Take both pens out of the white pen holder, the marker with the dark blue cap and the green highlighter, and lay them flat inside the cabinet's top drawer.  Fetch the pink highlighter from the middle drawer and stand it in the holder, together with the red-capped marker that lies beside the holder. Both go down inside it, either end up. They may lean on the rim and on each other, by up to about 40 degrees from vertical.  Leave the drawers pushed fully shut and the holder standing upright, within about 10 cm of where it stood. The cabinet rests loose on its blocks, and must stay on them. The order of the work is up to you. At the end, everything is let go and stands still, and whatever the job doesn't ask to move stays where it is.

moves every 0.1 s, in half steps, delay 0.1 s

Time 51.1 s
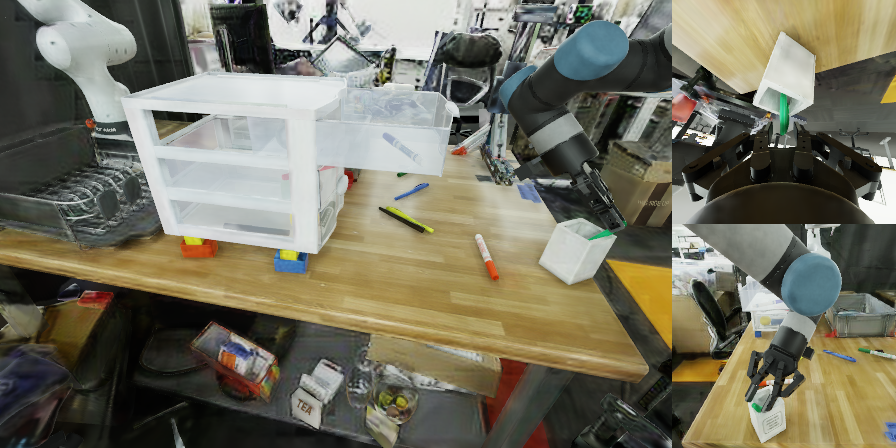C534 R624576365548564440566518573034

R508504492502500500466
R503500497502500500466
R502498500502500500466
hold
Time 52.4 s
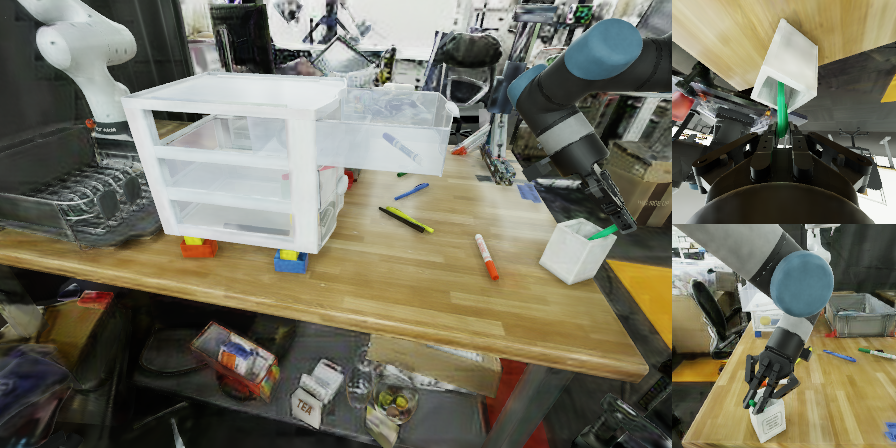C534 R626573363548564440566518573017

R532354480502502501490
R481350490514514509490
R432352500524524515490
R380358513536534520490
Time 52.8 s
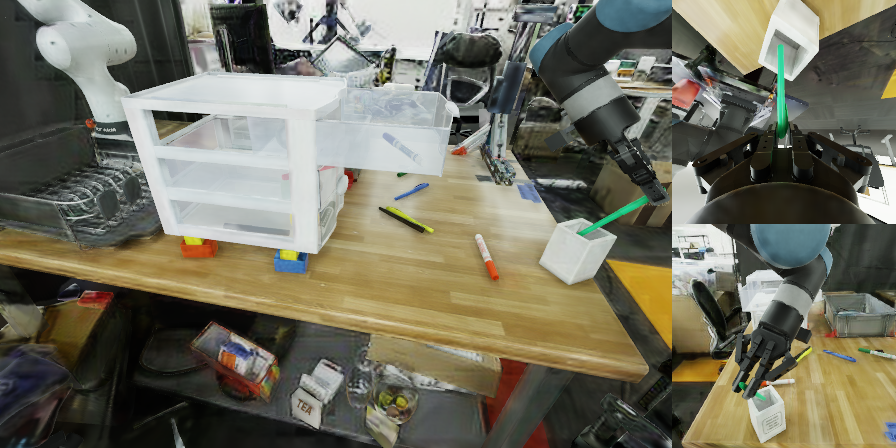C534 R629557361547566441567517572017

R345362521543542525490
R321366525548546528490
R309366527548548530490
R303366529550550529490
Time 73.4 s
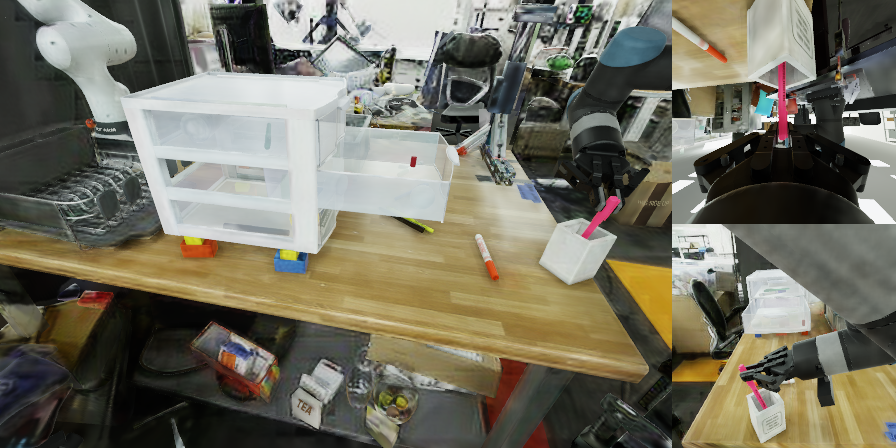C534 R612565362467533412593497464014

R510566522
R506546517
R505528511
R502516508502500500520
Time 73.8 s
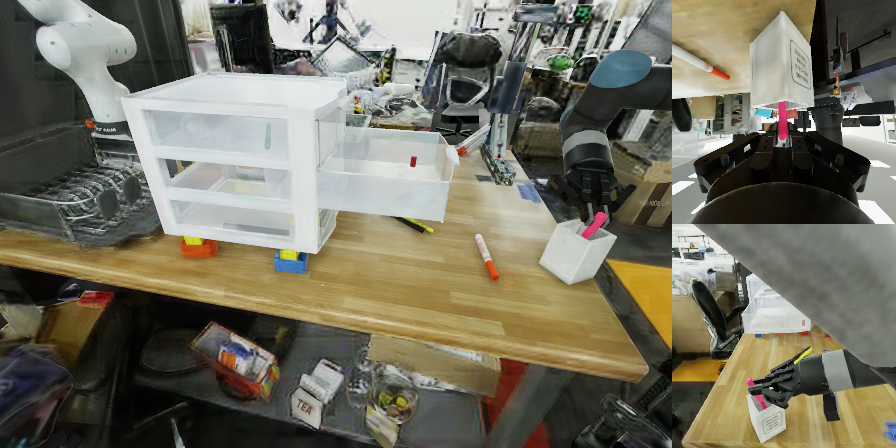C534 R613573364467533412593497464014

R501508506502500500520
R501504504502500500520
R501502504502500500520
R500502502502500500511
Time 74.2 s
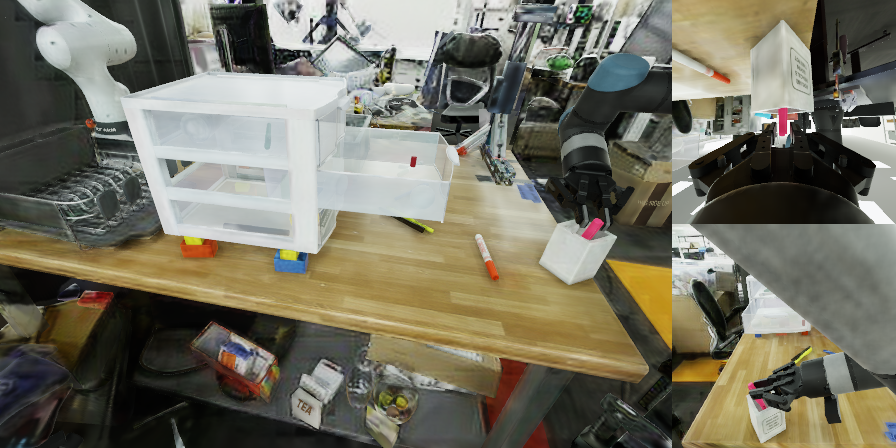C534 R613575365467533412593497464028

hold
hold
hold
R507488519
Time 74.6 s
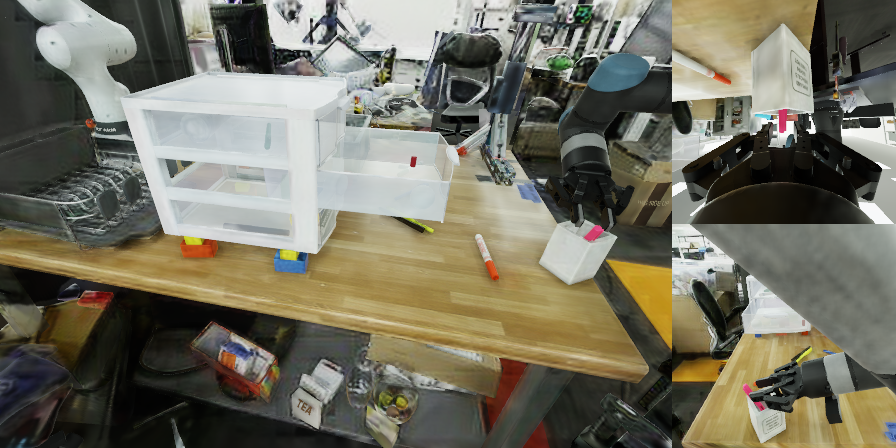C534 R614575365467534412593497464034

R516478539
R522450556
R524424566
R482416560512508507466
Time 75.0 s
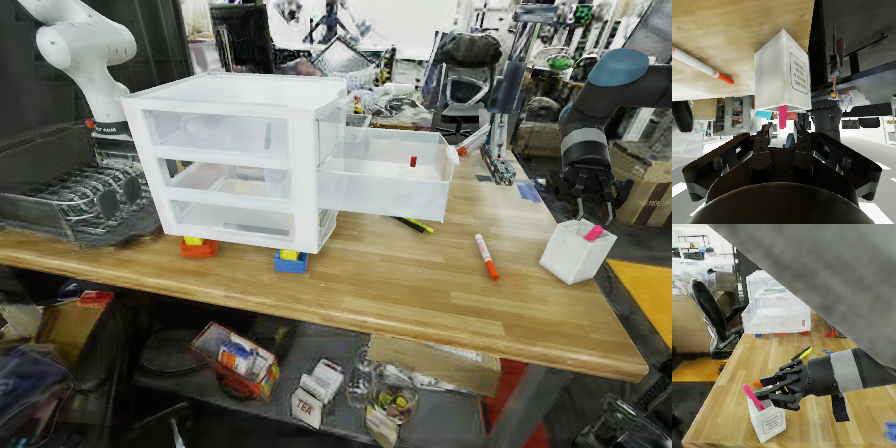C534 R615573369467535412593497464034

R436416552528518512466
R380444541549530523466
R337470533569542529490
R319490527583550536482
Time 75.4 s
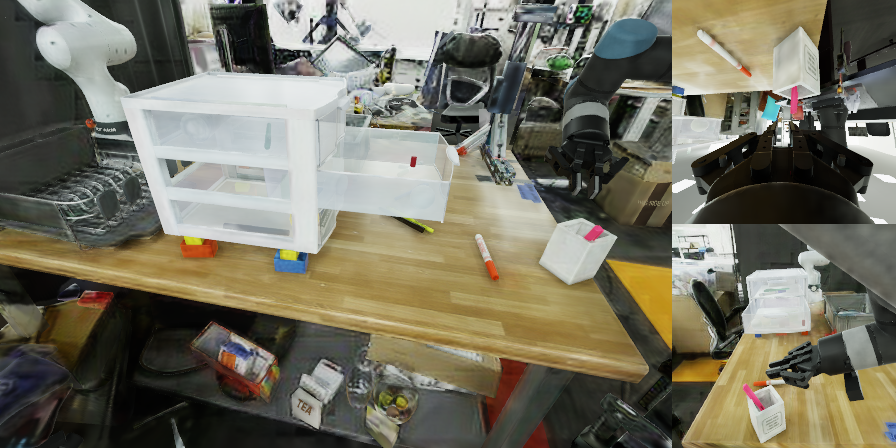C534 R609564376460541418591505458011

R314502524592556540500
R317506526596558541500
R321506525599558542500
R327502525594556541500
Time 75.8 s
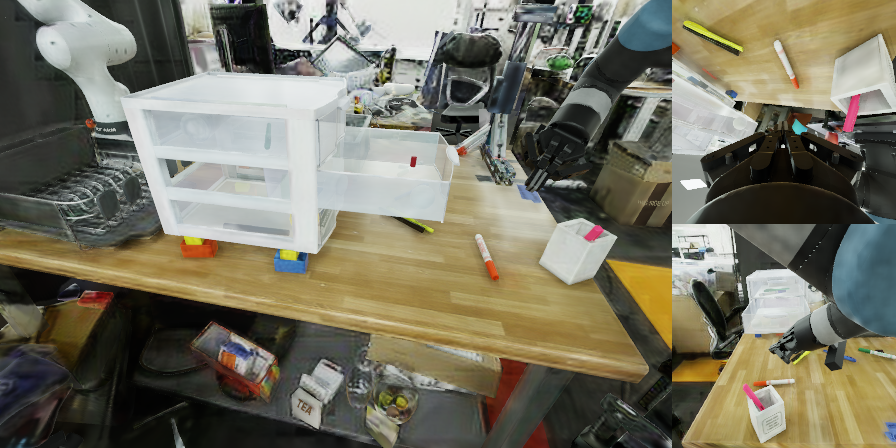C534 R587565379437558449577535446001

R332500522589552538499
R346496519567538529499
R358492516544526520499
R373490512526514512499
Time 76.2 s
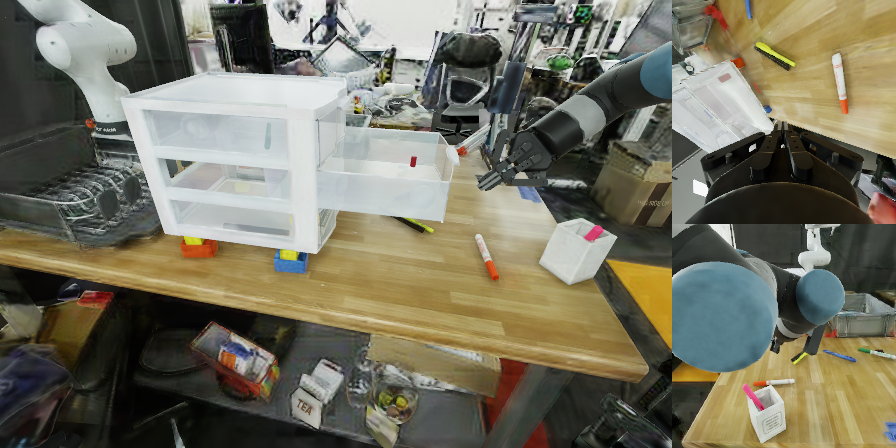C534 R570566383422561484559562449001

R389492510512506507499
R382496514505502505499
R373498518
R354498525
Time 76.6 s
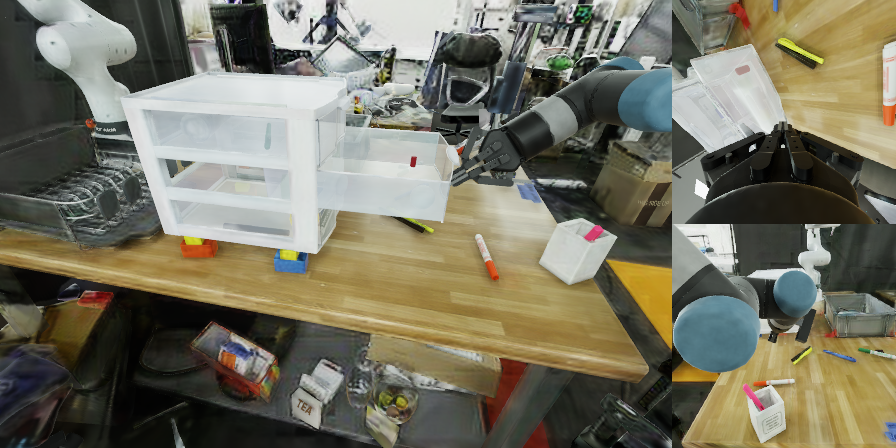C534 R553565386419558495553571453001

R338498529
R328498531
R321500533
R325500532
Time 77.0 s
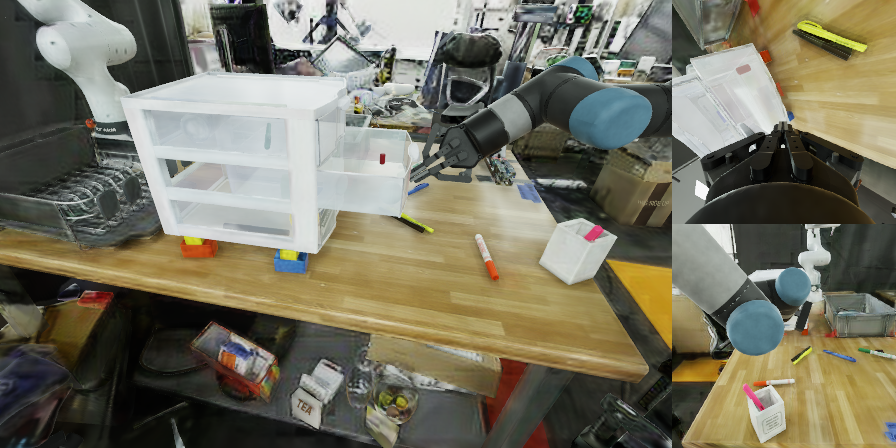C534 R536565389418558495553571453001

R330500531
R358500524
R383500518
R411500513
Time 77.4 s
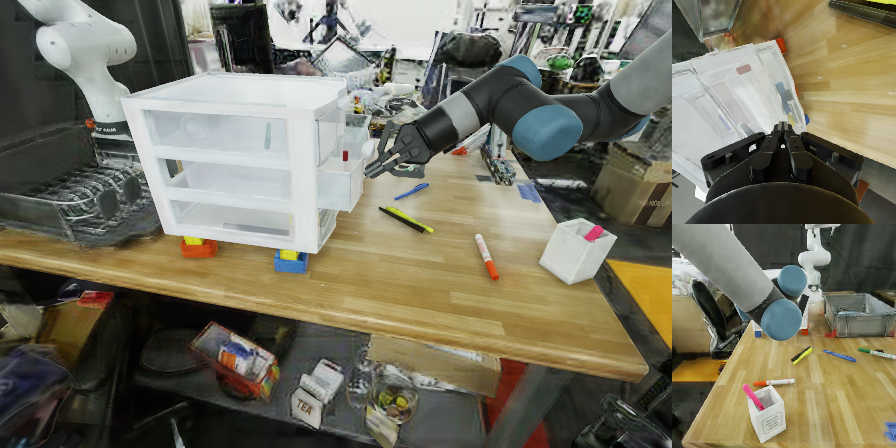C534 R516565393418557495553571453001

R431500511
R452500505
R470500503
R482500500
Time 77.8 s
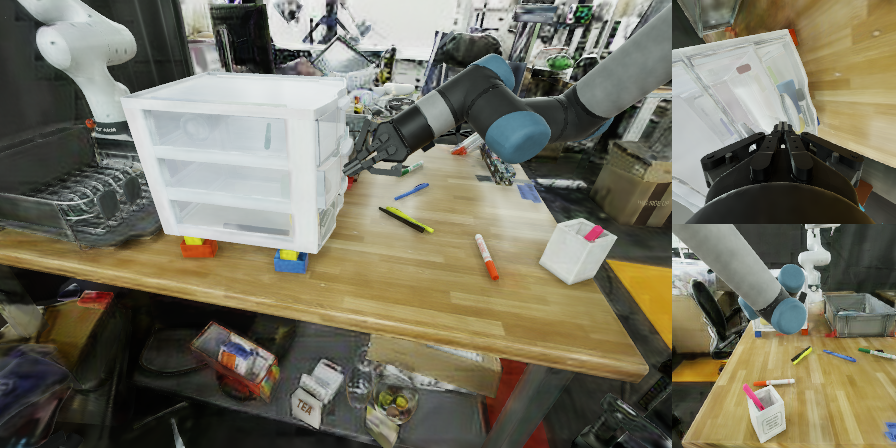C534 R507565395418557495553571453001

R490500500
R494500499
R496500499
hold
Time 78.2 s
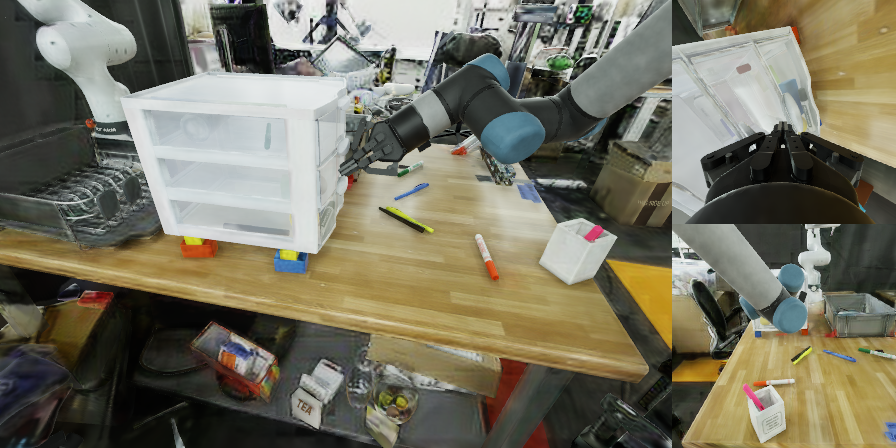C534 R506565395418557495553571453001

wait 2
R521500495
R543502490
R576504482500498492533
R601506474502496483533
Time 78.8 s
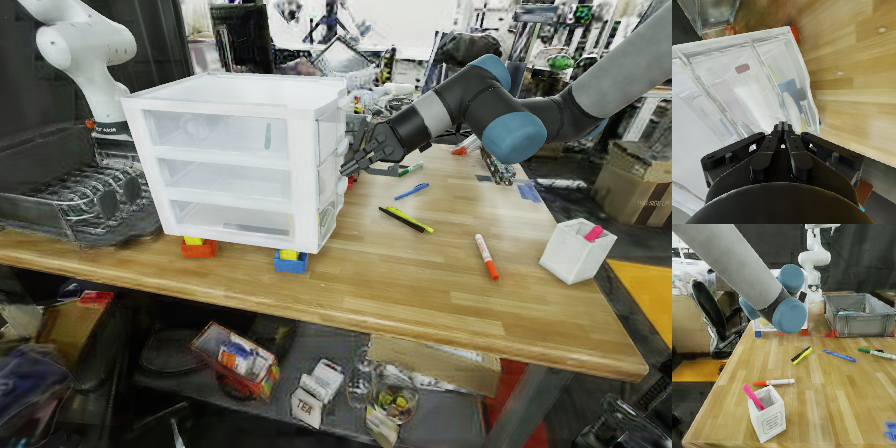C534 R507565394418557495553571453001

R635512463507490468533
R662518455510486454532
R686524445513482443518
R701528439515478435500
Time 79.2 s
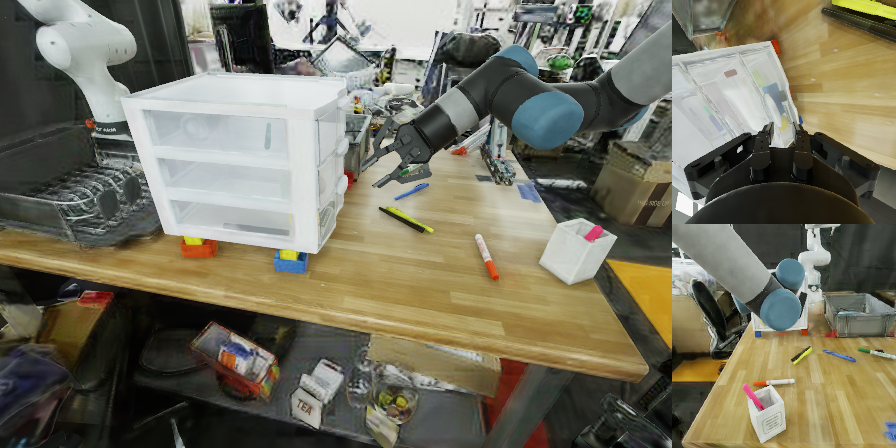C534 R521566391425566494562565457032

R707536430516476428500
R710542425517474424500
R706552417517474418500
R701562412519472415500
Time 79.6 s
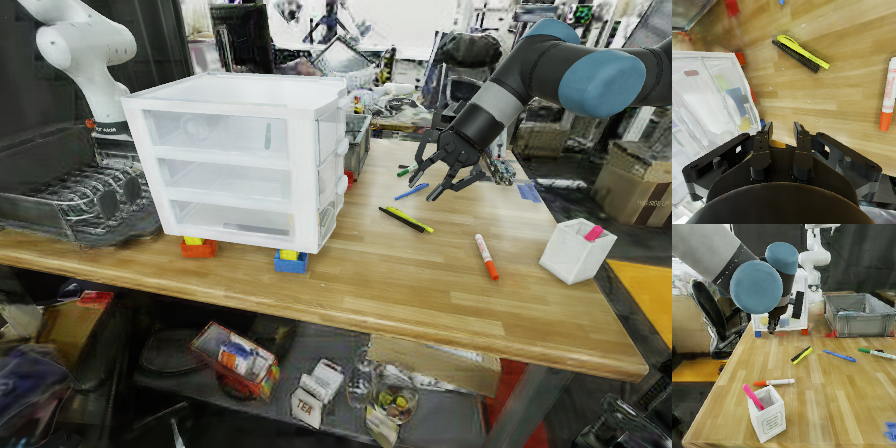C534 R545571384448585493582547467034

R681566413517474418500
R663568416518474420500
R627558428515478435500
R599548441512482446500
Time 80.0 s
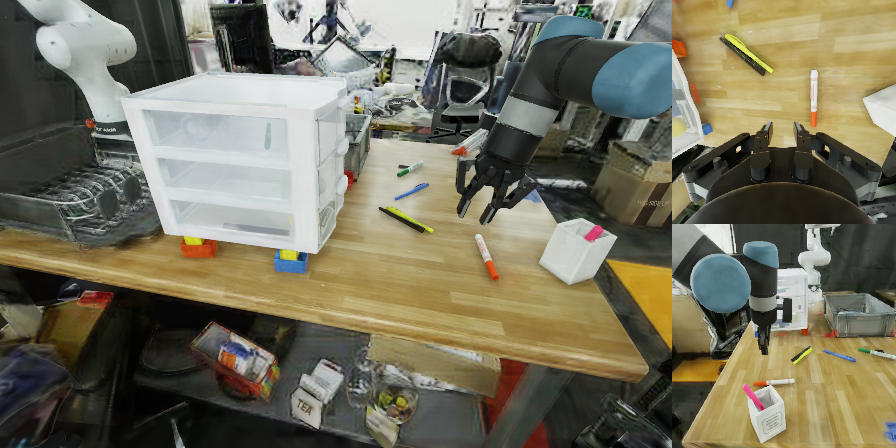C534 R567579374481598496596518480034

R567530461508488465500
R541518476505492478500
R523508486503496489500
R512504491501498494500
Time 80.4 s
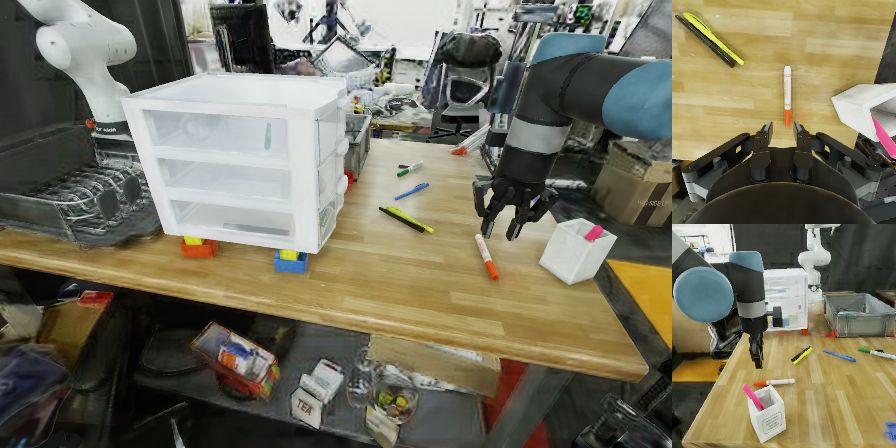C534 R576583368498600499599502486034

R507502494
R503500495
R503500497
hold
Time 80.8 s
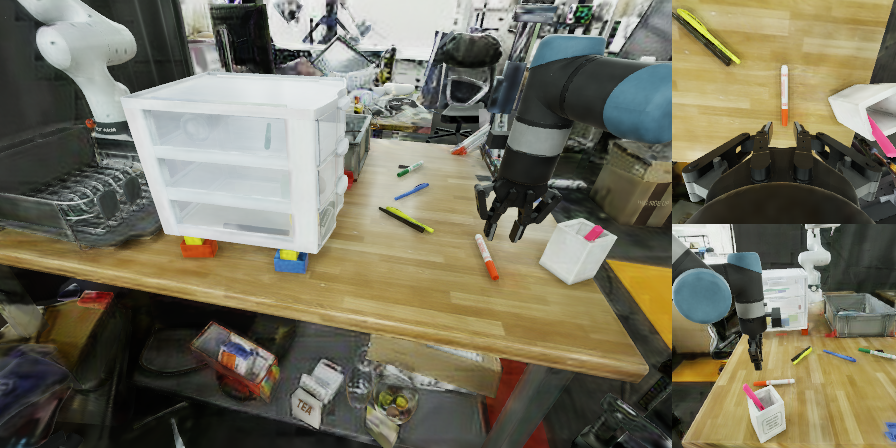C534 R577584368500600500599500486034

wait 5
R500524500
R501548498
R501574496
R503592495
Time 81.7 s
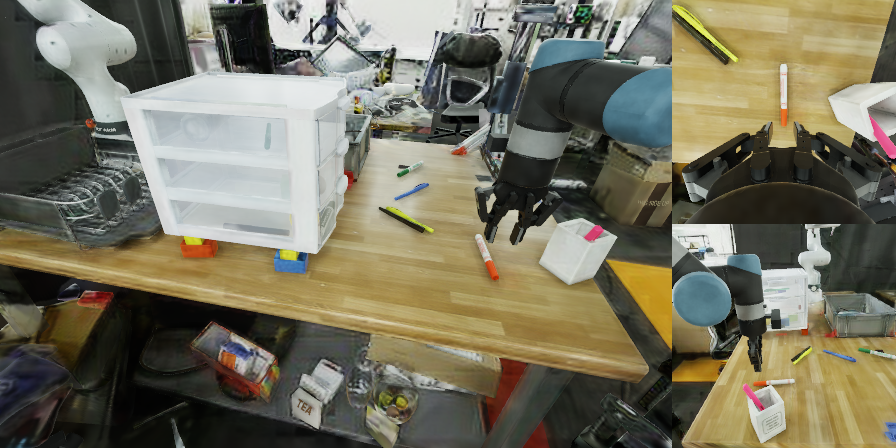C534 R577586367500600499599500486034

R501590496
R501582496
R501570498
R500562498
